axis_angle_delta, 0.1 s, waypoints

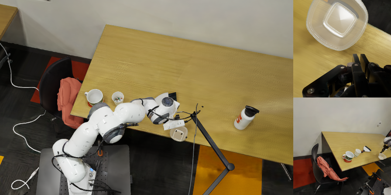R 298 -606 129, -1 -14 -99, -13 98 -13, 9. Camera -403 -391 1928, 45 -3 -89, -7 -100 0

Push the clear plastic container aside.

position: -3.0 -4.3 -0.6; rotation: 0.32 -0.09 -0.94 15.9; gripper: 0.0
